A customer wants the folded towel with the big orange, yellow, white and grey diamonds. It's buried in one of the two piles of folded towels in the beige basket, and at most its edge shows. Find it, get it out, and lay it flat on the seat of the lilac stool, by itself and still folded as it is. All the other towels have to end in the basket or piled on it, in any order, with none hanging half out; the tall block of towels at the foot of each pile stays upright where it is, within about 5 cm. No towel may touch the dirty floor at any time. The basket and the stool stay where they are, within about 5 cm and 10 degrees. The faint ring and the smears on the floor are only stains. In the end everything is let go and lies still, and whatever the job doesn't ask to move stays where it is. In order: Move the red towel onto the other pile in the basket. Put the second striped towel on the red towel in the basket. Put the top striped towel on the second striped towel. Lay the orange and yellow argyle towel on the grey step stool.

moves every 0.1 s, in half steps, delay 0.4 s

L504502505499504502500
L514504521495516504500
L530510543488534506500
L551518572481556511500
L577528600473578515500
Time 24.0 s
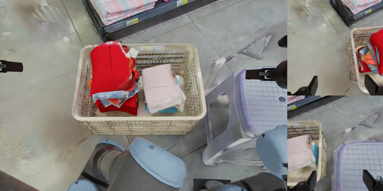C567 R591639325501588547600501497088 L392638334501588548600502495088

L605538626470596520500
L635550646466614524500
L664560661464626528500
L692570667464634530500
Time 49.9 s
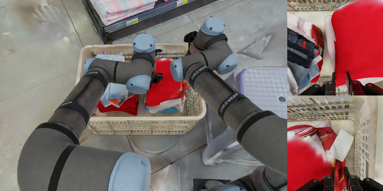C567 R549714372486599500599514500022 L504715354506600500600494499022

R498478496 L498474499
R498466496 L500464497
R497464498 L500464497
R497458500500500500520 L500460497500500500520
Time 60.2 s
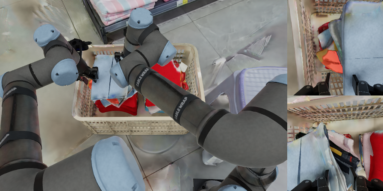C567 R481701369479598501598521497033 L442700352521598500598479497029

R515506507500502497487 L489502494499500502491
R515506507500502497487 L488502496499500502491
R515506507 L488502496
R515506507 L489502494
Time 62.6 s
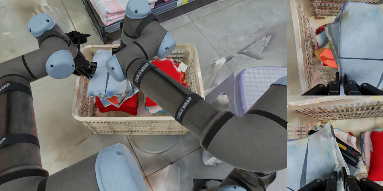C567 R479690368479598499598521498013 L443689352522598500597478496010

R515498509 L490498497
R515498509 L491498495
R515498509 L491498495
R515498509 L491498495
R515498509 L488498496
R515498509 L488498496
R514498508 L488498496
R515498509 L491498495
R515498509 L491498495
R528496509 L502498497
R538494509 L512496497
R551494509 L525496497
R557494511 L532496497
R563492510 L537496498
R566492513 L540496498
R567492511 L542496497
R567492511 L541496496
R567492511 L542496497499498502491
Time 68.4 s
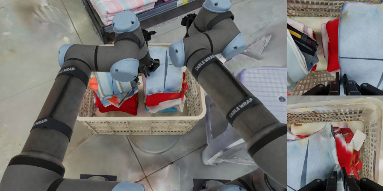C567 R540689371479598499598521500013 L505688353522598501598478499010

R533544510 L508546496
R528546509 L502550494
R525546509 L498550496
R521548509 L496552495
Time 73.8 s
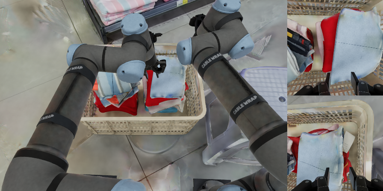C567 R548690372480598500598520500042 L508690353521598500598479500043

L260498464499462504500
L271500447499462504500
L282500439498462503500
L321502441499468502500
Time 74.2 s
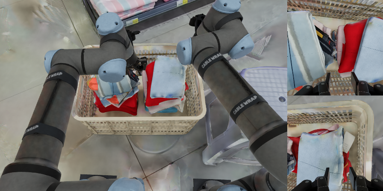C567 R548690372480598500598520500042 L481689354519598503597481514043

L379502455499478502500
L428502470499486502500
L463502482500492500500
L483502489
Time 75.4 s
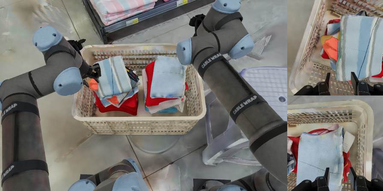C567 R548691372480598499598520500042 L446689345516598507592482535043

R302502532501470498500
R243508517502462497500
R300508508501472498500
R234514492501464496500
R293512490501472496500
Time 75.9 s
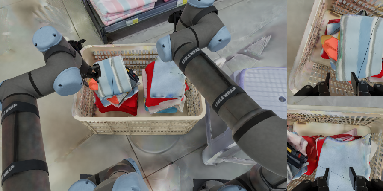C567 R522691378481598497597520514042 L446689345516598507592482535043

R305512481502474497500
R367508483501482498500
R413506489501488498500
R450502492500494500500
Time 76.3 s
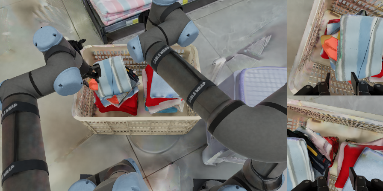C567 R495692379482598495595518527042 L446689345516598507592482535043

R475500496
R488500499
R494498501
R497498500
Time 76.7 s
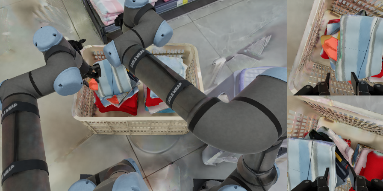C567 R480693377484598494593518534042 L446689345516598507592482535043

hold
hold
hold
hold
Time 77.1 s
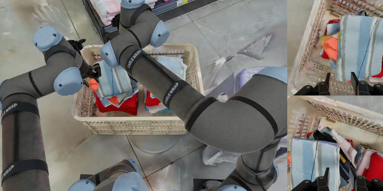C567 R478693377484598494592518534042 L446689345516598507592482535043

R504506495500504500500 L500512503500506500500
R506512492500508500500 L499524504499510502500
R509516489500512500500 L500536507499514502500
R508516486500516500500 L498544509499516502500
R508518486503516500500 L498546509500518500500
R507518488503518500500 L498548509500520500500
R507520488503518500500 L498550509500520500500
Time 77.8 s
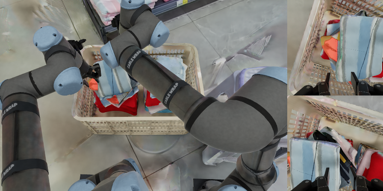C567 R478695376484598494593518532042 L445691346516599506593483533043

R507520488500518500500 L498550509498520499500
R505526491500514500500 L502550507498516499500
R502532491500510500500 L504550505498510499500
R499536492 L505550504500506500500
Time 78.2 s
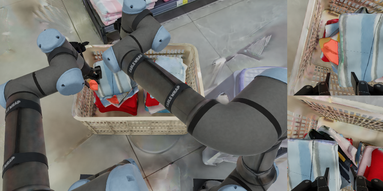C567 R479697374483598495595517525042 L445696347516599505595483525043

R498538493 L506548502
R496538495 L507544500
R497538498 L507540500
R498528499 L507530500
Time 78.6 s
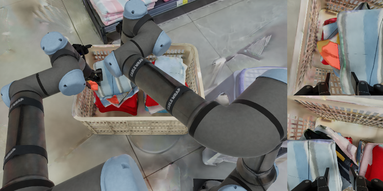C567 R480700373483598496596518520042 L445702348517599504596483520043

R498520499 L506522499
R498514499500500500460 L507514498498500499460
R498508499500500500460 L505510496498500499460
R498506499500500500460 L505506496498500499460
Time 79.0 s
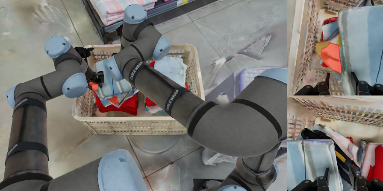C567 R479704373483598496597518519042 L445706348516599504597483519043

R500504497 L505506496
R503506500500500497467 L501506496497500500471
R507506500500500497480 L502500497497500500485
R510506503500500497489 L505496496497500500490
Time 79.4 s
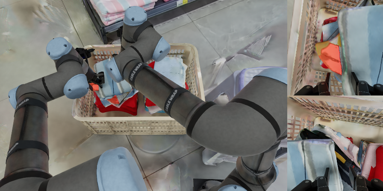C567 R479705373482598497596518519033 L446707349516599504597483519029

R509504502500500497489 L505498496497500500490
R509504502501500498489 L504498495497500500490
R508504503 L502500497
R508504503 L502502497
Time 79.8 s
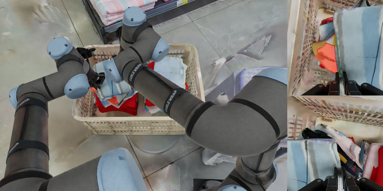C567 R478705372482598497596518520011 L447707349517598504597483519010

R506502502 L501502496
R506502502 L501504496
R508490503 L501492496
R508478503 L499480494
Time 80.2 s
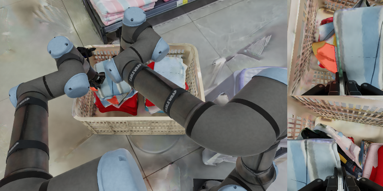C567 R478706372482598497596518520011 L447706349517599504597483519010

R508466503 L499468494
R509458505 L498462493
R508452506 L496458495
R508448506 L496456495
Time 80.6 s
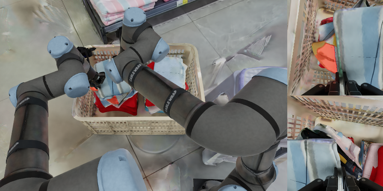C567 R478705372482598497596518520011 L447706349517599504597483519010

R508446506 L496452495
R508448506 L497454498
R506460505 L497466498
R505470506 L498478496
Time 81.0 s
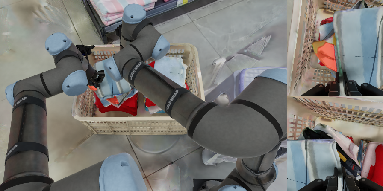C567 R479701372483598496596517520011 L447701348517599503597483520010

R505480506 L498488496
R505486506 L500494497
R505490506 L500498497
R505492506
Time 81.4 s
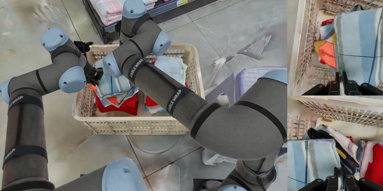C567 R479696372483598496596517520010 L447696348517599504597483519010

R504492505
R504492505
R504492505
R504492505
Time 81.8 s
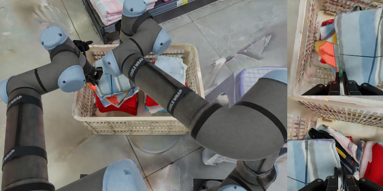C567 R479695372483598496596517520010 L447695348517599504597483519010

R504492505
R504492505
R504492505
R504492505
R504492505
R505482504 L500488497
R506470505 L501476496
R506458505 L502466497
R506452505 L502460497
R516454505 L511462499
R526458505500502500490 L521466499500502500491
R535462504500504500490 L530470500
R538466504 L533476500500504500491
R542474504502506501490 L537482501
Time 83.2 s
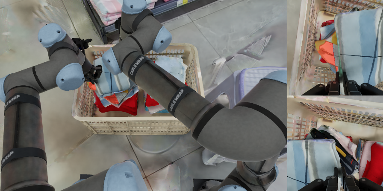C567 R479692372483598496596517520010 L447692348517599504597483519010

R546480503502506501490 L539488502500506500491
R549486502502506501490 L542494502500506500491
R550490503503506500490 L542496502500506500491
R550492503 L543498500498506499491
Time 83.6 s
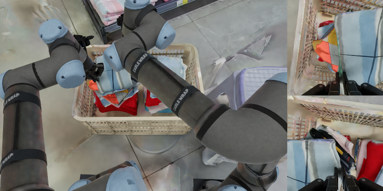C567 R483688372483598496597517519010 L450688349517599504597483518010

R550494503503506500490 L544500501498506499491
R553494503503506500490 L544502501498506499491
R553494503 L544502501497506500491
R553494503502506501490 L544502501
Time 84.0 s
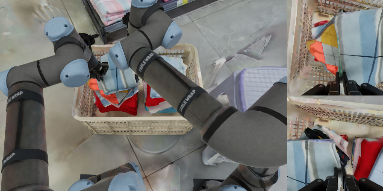C567 R487687372483598496597517517010 L454687349517599504597483516010

R553494503 L546502503499506502491
R553494503502506501490 L546502503
R550494503 L543502503500506500491
R550494503502506501490 L543502503
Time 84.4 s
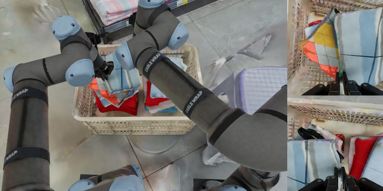C567 R493687372483599497597517515010 L459687349517599503597483514010

R550496503503506500490 L544502501500506500491
R553496503503506500490 L544502501498506499491
R552496502503506500490 L544502501498506499491
R553494503 L544502501498506499491
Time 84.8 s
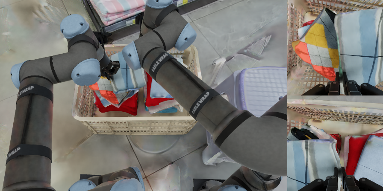C567 R500687372483598497598518512010 L465687350517599503598483512010

R553494503503506500490 L544502501
R553494503502506501490 L546502503500506500491
R550494503502506501490 L543502503
R552494502500506500490 L544502501499506502491
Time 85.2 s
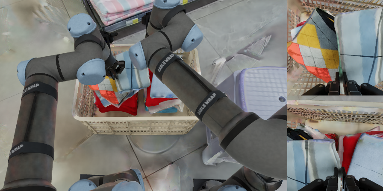C567 R505687372483598498598517510010 L471687351517599502598483510010

R552494502 L544502501499506502491
R552496502501506498490 L546502503497506500491
R552496502 L544502501
R552496502503506500490 L544502501498506499491
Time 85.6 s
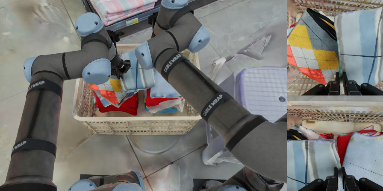C567 R511687372483598498598518508010 L476687351517599502598483508010

R553496500503506500490 L546502503
R554496501503506500490 L547502501500506500491
R552494502 L546502503
R552494502502506501490 L546502503500506500491
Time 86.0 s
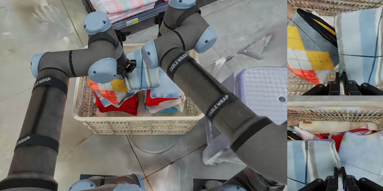C567 R516687371483598498598517506010 L480686352517599502598483506010

R552494502 L546502503
R552494502502506501490 L546502503497506500491
R550496501 L544502501497506500491
R552496502503506500490 L544502501497506500491
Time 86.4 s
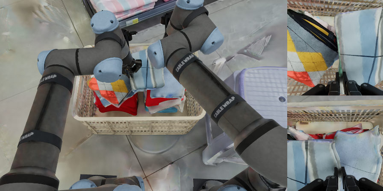C567 R522687371483599499598517504010 L486687352517599501598483504010

R552496502 L544504501499506502491
R552496502503506500490 L546504503
R552494502 L544504501500506500491
R552496502503506500490 L544504501
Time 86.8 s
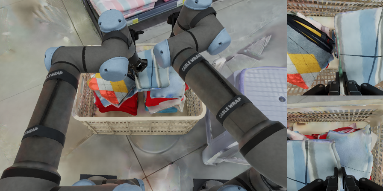C567 R528687371483598499598517502010 L492686353517599501599483501010

R552498502500506500490 L544504501498506499491
R552498502500506500490 L546506503498506499491
R552498502500506500490 L544506501498506499491
R550506501502506501490 L544512501498506499491
